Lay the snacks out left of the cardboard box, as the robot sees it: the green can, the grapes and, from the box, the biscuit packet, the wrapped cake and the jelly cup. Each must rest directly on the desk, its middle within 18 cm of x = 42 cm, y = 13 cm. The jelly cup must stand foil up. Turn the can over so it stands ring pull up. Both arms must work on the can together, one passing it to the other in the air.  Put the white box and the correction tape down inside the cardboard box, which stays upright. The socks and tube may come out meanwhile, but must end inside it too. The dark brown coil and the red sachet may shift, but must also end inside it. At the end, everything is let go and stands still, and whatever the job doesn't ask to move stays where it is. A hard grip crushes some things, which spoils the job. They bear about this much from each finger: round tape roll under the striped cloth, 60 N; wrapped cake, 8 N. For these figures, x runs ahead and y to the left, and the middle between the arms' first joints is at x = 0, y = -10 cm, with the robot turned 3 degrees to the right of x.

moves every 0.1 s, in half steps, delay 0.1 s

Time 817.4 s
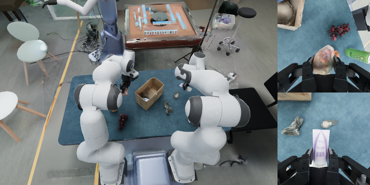C556 R587741417500600500568500574031e568630310 L460755415484588456462453421037e449644338

L458642513488464514500
L476648518495474511500
L492634523500484507500
L501616524503490507500
L502588526504492505500
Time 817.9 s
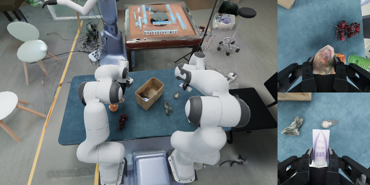C556 R587741417500600500568500574031e568630310 L454779413487584447475446420037e448654350

L501568527504494505500
L498542528506496506500
L498526528506496506500
L497516527506496506500
L497510527506496506500
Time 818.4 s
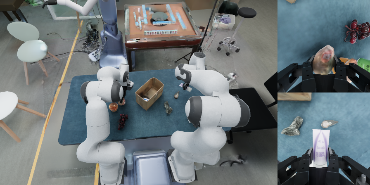C556 R587741417500600500568500574031e568630310 L454786414488584447476446420037e448659354

L496512524506496506533
L497512522506496506533
L497512519504498505531
L498512513501498506519
L500508507499500504507
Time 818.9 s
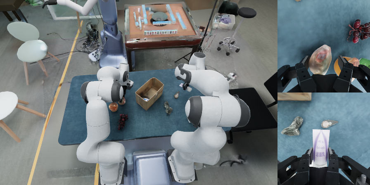C556 R587741417500600500568500574031e568630310 L454787416488585448478447418070e448659355

L501506503
hold
L498496499
L497494498
L495492497
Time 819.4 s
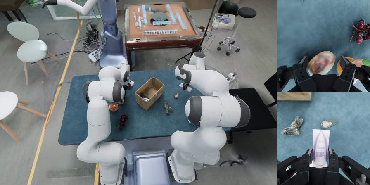C556 R587741417500600500568500574031e568630310 L454788417487585448479447418070e449661356

L495494497
L496494495
L496494495
L498494496
L498494496
L497494498
L498496499
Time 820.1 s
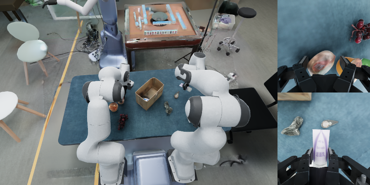C556 R587741417500600500568500574031e568630310 L454788417487584448479446418070e449661356

L498496499
L501478510
L504460519
L507438529
L510424535
L515394524503500499500
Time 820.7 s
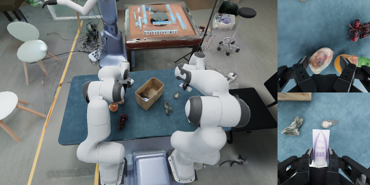C556 R587741417500600500568500574031e568630310 L454781420486584448480446418070e449659354

L518370512504498498500
L547356490512484501500
L576350472519468503500
L625382449531446504500
L661416424537430505500
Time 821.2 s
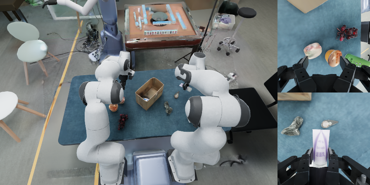C556 R587741417500600500568500574031e568630310 L461756422488588453492452412070e450650344

L678456409544420505486
L682482403546414507486
L679492400549412506487
L673492402547410505500
L655490411544418503500
